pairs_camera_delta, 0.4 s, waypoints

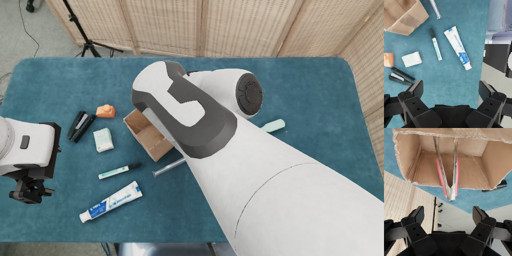R -68 -100 682, -50 -14 86, -67 69 -28, 76. L -305 93 542, 1 37 93, 4 93 -37, 85. Camera 854, 0 -37 -93

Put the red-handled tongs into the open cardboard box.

R: position x=-1 y=-2 z=+1 rotation rx=+0.0 ry=-0.1 rz=+0.0 grip=+1
